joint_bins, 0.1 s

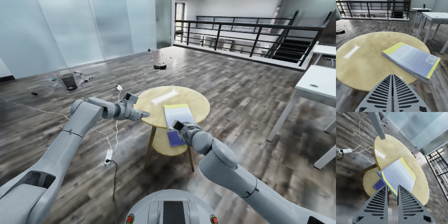R joints -63 -26 -46 -131 -35 -70 19, 438 -45 80, 84 17 -52, 52 -53 66, 26. L joints 52 27 9 -99 -8 52 -39, 544 146 87, 65 -51 -57, -61 -79 0, 0. Base. Camera -112 26 584, 81 0 -59, 1 -100 0

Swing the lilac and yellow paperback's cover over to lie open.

135 126 121 131 126 127 132 57 127 128 129 130 128 126 127 1 128 128 128
